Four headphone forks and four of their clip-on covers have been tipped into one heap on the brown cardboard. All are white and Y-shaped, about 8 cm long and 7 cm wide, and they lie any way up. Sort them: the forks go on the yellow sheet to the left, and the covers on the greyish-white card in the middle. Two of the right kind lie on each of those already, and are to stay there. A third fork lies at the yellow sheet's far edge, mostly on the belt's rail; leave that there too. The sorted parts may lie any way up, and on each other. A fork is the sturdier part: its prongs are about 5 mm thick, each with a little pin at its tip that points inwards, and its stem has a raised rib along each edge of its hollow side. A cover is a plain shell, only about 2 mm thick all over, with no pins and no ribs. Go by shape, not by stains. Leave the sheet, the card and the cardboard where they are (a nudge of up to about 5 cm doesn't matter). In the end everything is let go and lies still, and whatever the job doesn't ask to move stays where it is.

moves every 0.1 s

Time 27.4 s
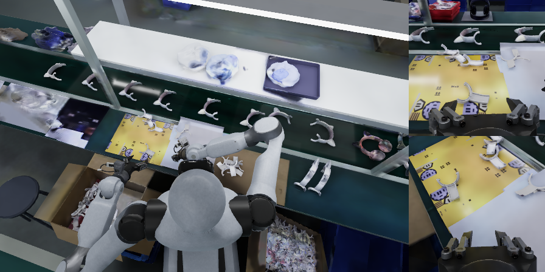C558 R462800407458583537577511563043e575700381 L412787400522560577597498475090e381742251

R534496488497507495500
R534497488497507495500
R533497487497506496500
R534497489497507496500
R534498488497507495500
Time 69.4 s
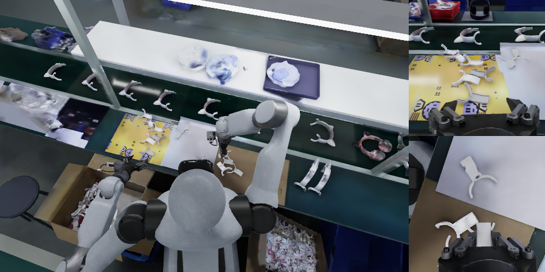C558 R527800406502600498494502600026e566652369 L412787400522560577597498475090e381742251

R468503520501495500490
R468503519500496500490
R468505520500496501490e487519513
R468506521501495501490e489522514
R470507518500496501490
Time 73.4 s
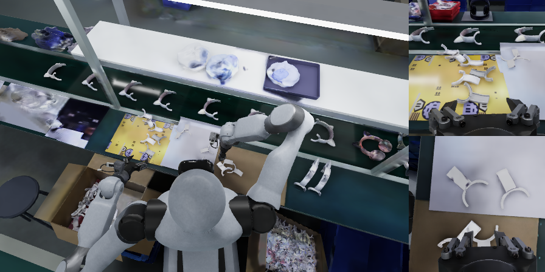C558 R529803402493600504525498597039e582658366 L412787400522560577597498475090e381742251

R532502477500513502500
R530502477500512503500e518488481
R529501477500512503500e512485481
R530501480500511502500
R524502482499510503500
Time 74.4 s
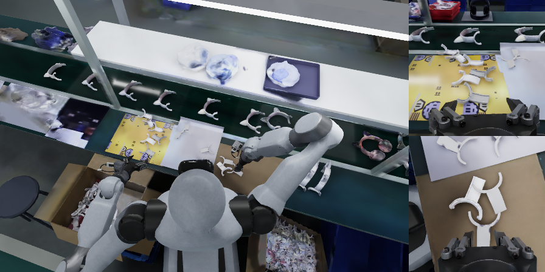C558 R550805387487599507554501584039e598653352 L412787400522560577597498475090e381742251

R506501497e499496498
R506501496500502500500
R505501497
R505501497500502501500
R505501498
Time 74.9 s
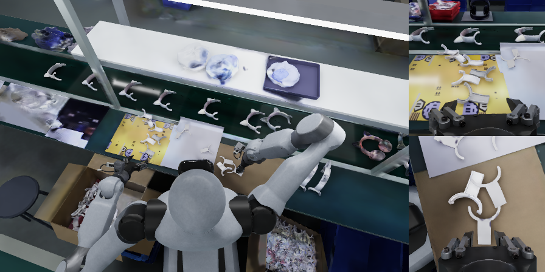C558 R553806385486599507556502583039e599653351 L412787400522560577597498475090e381742251

R505501498500502501500
R503500499
hold
hold
hold
R498512502
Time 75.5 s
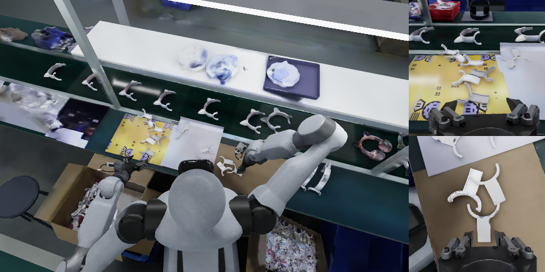C558 R554807384486599508557502582039e600654350 L412787400522560577597498475090e381742251

R496525503501499500500
R498521502
R499511501
R500504503500500499476
R500502502500500499476
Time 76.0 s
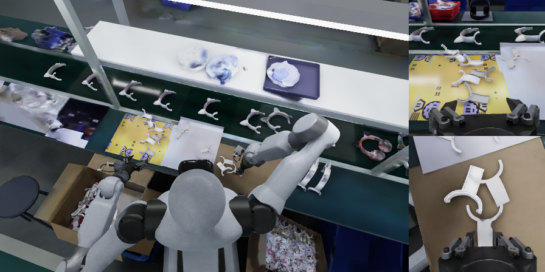C558 R553814385486599508557502582029e599659356 L412787400522560577597498475090e381742251

R500501502500500500484
R501501501500500500490
R501501502500500500490
R500501502501500500491
R501486501
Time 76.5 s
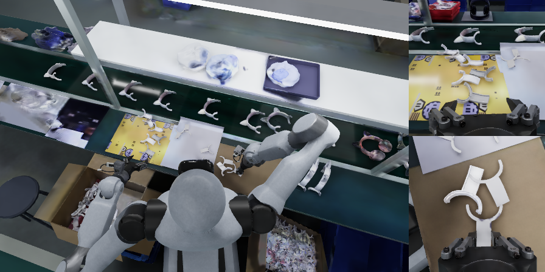C558 R553813385486599508557502582026e599658355 L412787400522560577597498475090e381742251

R501471501
R500468502
R499473501
R500485500
R500495500
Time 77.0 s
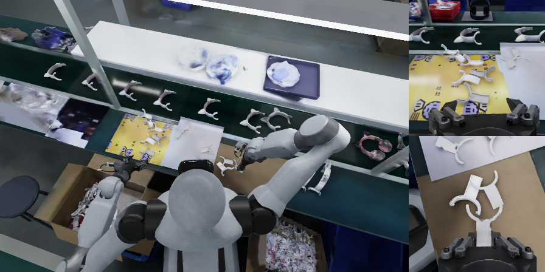C558 R553801385486599509557501582026e599650348 L412787400522560577597498475090e381742251

hold
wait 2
R486500506
R473500512
R467500517500499501490
R467500517e472500524
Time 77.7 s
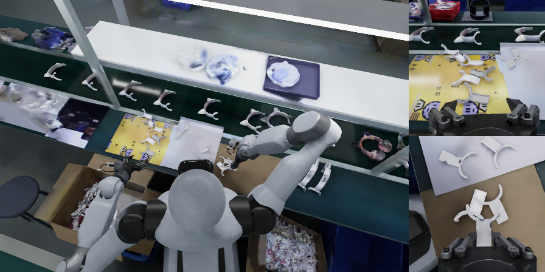C558 R542801389485599508557503582026e594651354 L412787400522560577597498475090e381742251

R467500518500499500490e469499523
R467500517500498500490
R467501517
R467502517500499501490
R466502517
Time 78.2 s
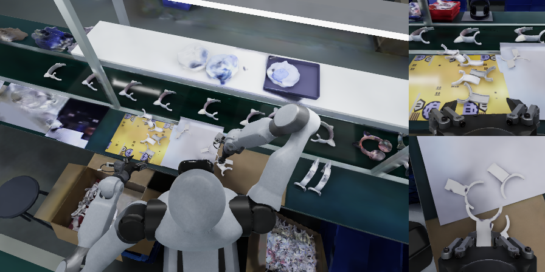C558 R525801397484598506556504583026e581652364 L412787400522560577597498475090e381742251

R466503517e468503517
R466504518500499501490e467504517
R467504517
R467505517500500501490
R466505517
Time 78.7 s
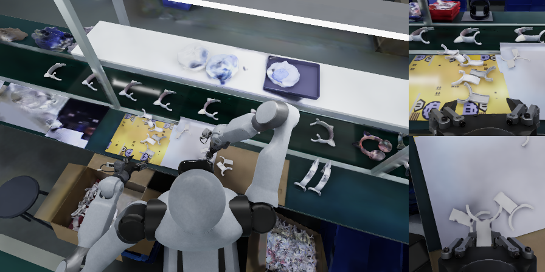C558 R508803404482598505556506583026e567656371 L412787400522560577597498475090e381742251

R466505517500499501490
R469508516e486519513
R474510513e490520513
R479510510499500501490
R483508508
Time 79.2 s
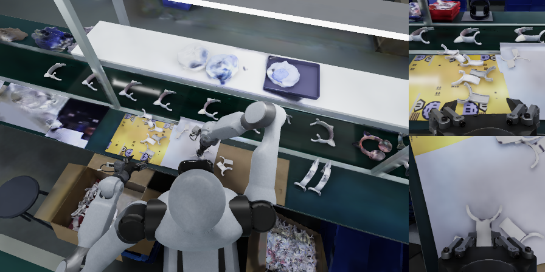C558 R496807410481598504555507583026e560664377 L412787400522560577597498475090e381742251

R487506508
R490504504
R494506502e502510504
R497508501e505511504
R498507501
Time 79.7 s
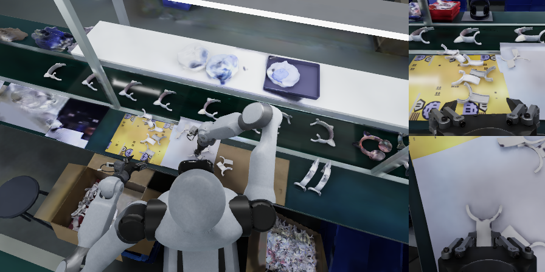C558 R493810411481598504555507583026e559668379 L412787400522560577597498475090e381742251

R498506502
R498506502
R498507502
R498506502
R499504501501499500515
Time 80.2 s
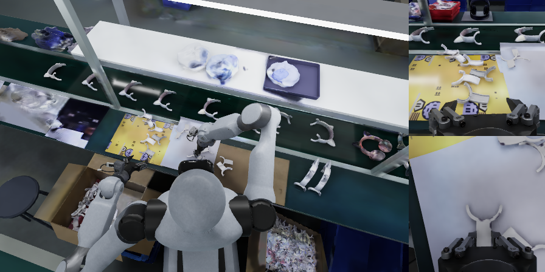C558 R492813412481598504555507583027e559670380 L412787400522560577597498475090e381742251

R499502501501499500515e504504501
R500501500500500500512e504504501
hold
hold
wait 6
R508482498500498500500
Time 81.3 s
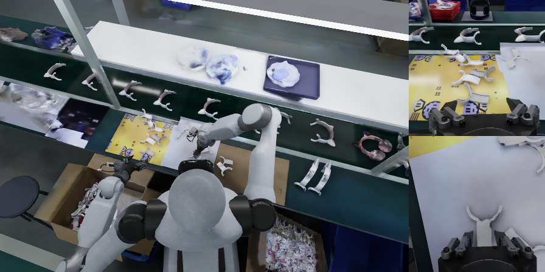C558 R493812412481598504554507584040e560670379 L412787400522560577597498475090e381742251

R515463496501495499500
R526471496502493499500
R533491492501492499500
R538501489500492499500
R536500490500492499500e512486489
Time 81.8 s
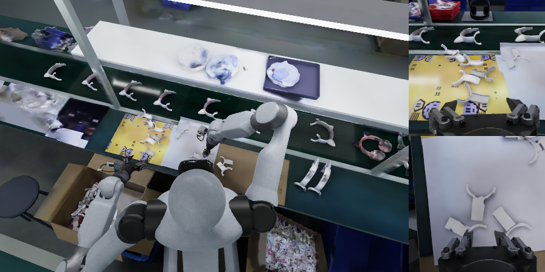C558 R507804409481598503542505590040e570661373 L412787400522560577597498475090e381742251

R536500491500492499500e509485489
R538500492501492498500
R538501491501492498500
R536501490500492499500
R534501491500493499500
